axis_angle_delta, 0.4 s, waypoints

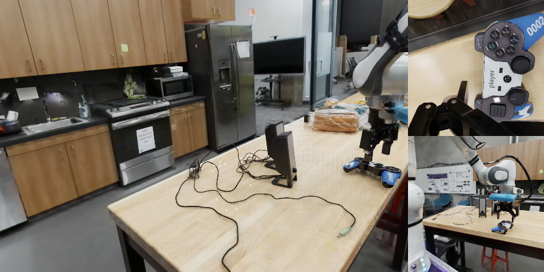R 406 -291 63, 0 0 -100, 11 99 0, 88. Camera 66 550 413, 81 -50 -30, -54 -84 -8

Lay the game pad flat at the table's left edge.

position: -0.2 0.2 -4.0; rotation: 0.29 -0.96 -0.02 0.1
